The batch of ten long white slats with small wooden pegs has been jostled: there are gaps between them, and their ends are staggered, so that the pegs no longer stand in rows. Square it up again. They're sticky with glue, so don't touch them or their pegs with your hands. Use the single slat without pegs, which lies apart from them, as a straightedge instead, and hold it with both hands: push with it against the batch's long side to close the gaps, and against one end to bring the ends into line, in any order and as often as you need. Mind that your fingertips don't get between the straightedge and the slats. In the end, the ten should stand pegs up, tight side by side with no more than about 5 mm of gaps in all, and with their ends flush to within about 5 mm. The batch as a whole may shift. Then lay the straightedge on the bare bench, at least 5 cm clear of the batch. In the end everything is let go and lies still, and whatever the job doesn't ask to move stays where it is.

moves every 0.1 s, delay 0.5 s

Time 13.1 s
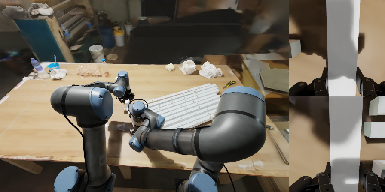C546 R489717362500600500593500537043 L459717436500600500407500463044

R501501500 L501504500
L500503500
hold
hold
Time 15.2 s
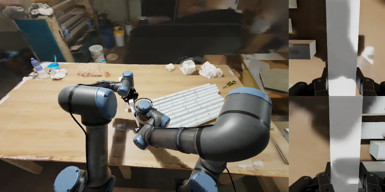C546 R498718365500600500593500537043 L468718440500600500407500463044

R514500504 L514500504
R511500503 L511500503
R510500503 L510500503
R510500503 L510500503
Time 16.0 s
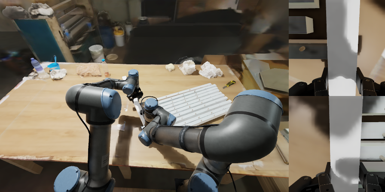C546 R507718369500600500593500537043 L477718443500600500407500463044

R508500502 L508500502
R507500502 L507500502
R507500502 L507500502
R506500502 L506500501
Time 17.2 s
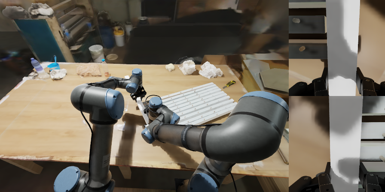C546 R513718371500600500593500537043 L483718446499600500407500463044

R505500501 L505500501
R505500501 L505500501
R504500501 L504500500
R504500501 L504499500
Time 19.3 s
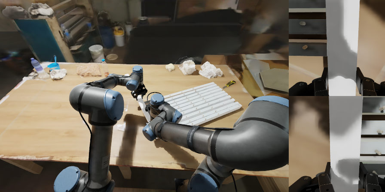C546 R516710371501600500592499538043 L485710445501600500408501462044

R517498500501496498490 L507497494501496498490
R517498499500496498490 L507498494501496498490
R513499499500496499490 L505498495500497498490
R513499499500496499490 L505498495501496498490
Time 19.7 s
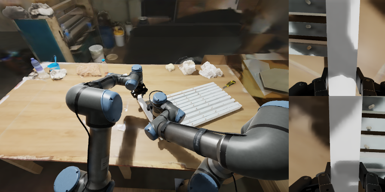C546 R521708371503600502590497543044 L486708443503600501410503457044

R514500500501496499490 L506498494501496498490
R517499500501496498490 L507498493502495498490
R517500500501496498490 L507498493501495498490
R517499500501496498490 L506498492501495498490
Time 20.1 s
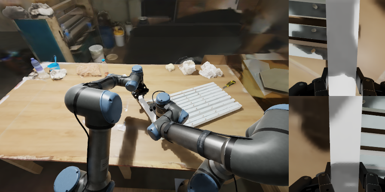C546 R527707371505600503588494548043 L488708442505600503412505452044

R517499500501495498490 L506498492501495498490
R517499500501495498490 L507498492501496498490
R516500500501496499490 L507498493501496498490
R515500500501496499490 L507498493501496498490
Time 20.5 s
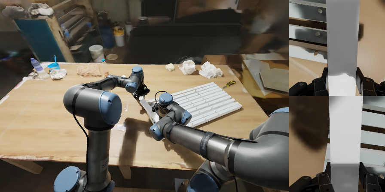C546 R533707371507600504585492553043 L490708439507600504415508447044

R515499500502496499490 L506498492502495498490
R517499501502495498490 L507498492502495498490
R517499501502495498490 L507498492502495498490
R517499501501495498490 L507498492501495498490
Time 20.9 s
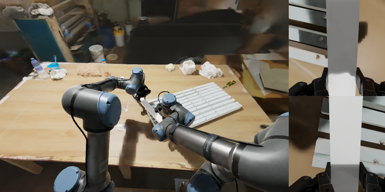C546 R539707371509599506581489557043 L492708437509599506419510443044

R516499500501495499490 L507498491501495498490
R517499500501495499490 L507498491501495498490
R515500501501496499490 L507498493502496498490
R515500501501496498490 L507498493502496498490
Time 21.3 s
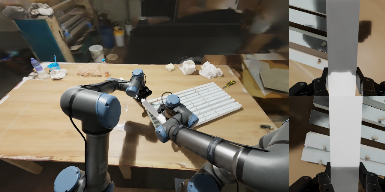C546 R544707372511599508578486561044 L494708435510599508422513439044

R515500501502496498490 L507498492502496498490
R517499501502495498490 L508498490502495498490
R517499501502495499490 L508498491502495498490
R517499502501495499490 L508498491502495498490
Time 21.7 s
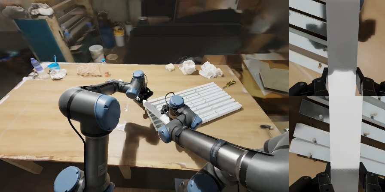C546 R550707372512599511574484566043 L496708432511599510426515434044

R516499501502495499490 L508498491502495498490
R516499501502495498490 L508498491502495498490
R515499501502496499490 L507498491501496498490
R515500502501496499490 L507498492501496498490
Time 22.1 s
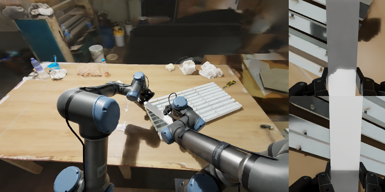C546 R557707373514598514569481570043 L499707429513598513431519430044

R515500502501496499490 L508498491502495498490
R516500502502495498490 L509498490502494499490
R516499502502495499490 L509498490502495499490
R516499502502495499490 L509498490502495498490
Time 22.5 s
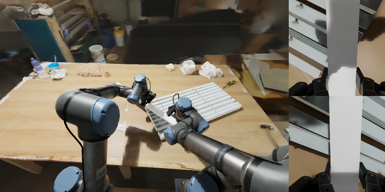C546 R562706373515597517564478573043 L502707426514598516436521427044

R516499502502495499490 L508498490502495498490
R516499502502495499490 L508498489502495498490
R515499502502495499490 L508498491502496498490
R515499502502495499490 L508498490502495498490
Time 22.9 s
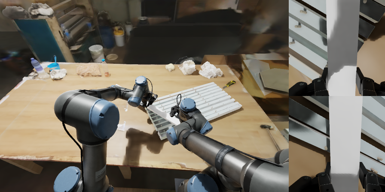C546 R567707374516597519560476576043 L504707424514597519440524424044

R515499502502495499490 L509498490502495499490
R516499502502495499490 L509498489502494499490
R516500502502495499490 L510498489503495499490
R516500503502495499490 L509499489503495498490
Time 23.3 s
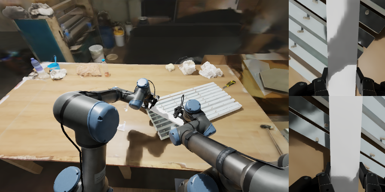C546 R574706375515596523554473580043 L507707420515596522446527420044

R516500503502495499490 L510498489502495498490
R516499503502495499490 L509498489502495498490
R513500502502495499490 L508498490502495499490
R513500502502495499490 L508499490502495499490
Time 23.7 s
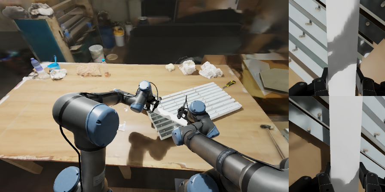C546 R580706376515595526548470582043 L510707417515595526452530418044

R514500502502495499490 L509499490502495499490
R516500503502495499490 L511498489502495499490
R516500503502495499490 L511498488503495499490
R516500503502494499490 L511498488503495499490
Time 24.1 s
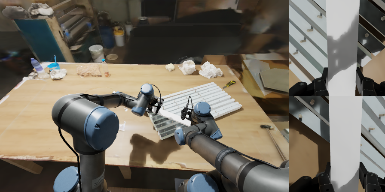C546 R585706377515594529543467584043 L513707413515595529457533416044

R515499503502494499490 L511498488503494498490
R515499504502494500490 L510498488502494498490
R510500502502496500490 L507498491502496499490
R511500503502496500490 L508498491502496499490
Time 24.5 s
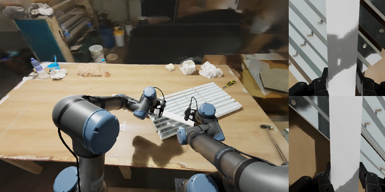C546 R590706378515593533538464585043 L516707410514594532462535414044

R512499503502496499490 L509498490502496499490
R516500504502494499490 L512499487502494499490
R515499504503494500490 L512499488503494499490
R515499504503494500490 L512499488503494499490
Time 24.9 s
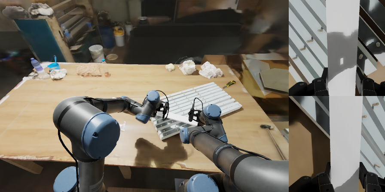C546 R596706379513592536531462587043 L520707406513592536469538413044

R515499504503494500490 L512499489503494499490
R515499504502494499490 L512500488502494499490
R515499505502494499490 L512500488503495499490
R514499505502495500490 L512498489503495499490
